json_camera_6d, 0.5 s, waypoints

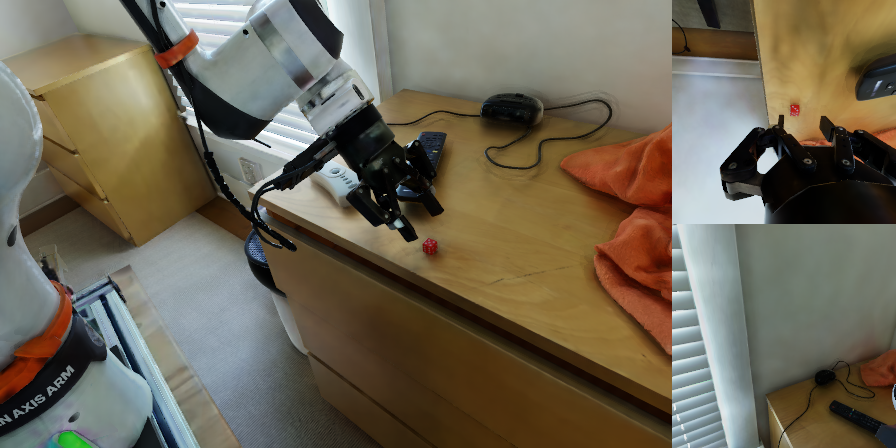R 119 -3 611, 60 79 11, 65 -56 50, 58. Camera 435, -17 -77 -62
{"arm": {"position": [0.119, -0.003, 0.611], "rotation": [-0.461, 0.231, 0.857, 0.654, -0.564, 0.504], "gripper": 0.058}}

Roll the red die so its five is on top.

{"arm": {"position": [0.094, -0.047, 0.576], "rotation": [-0.472, 0.223, 0.853, 0.660, -0.553, 0.509], "gripper": 0.070}}
